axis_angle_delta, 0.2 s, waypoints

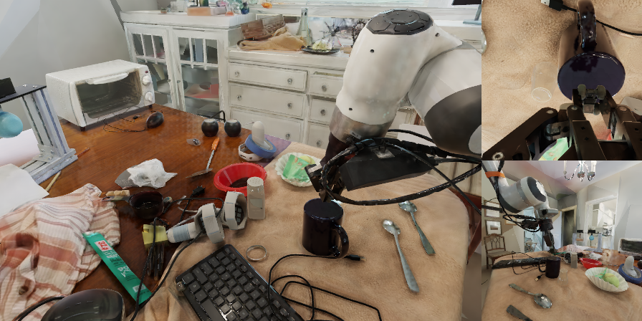R 487 27 147, 18 -21 -96, 70 72 -3, 25. Camera 378 533 518, 46 -72 -51, -85 -53 -2

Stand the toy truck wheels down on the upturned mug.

position: 0.1 0.4 -0.9; rotation: 0.65 -0.59 -0.48 2.1; gripper: 0.0
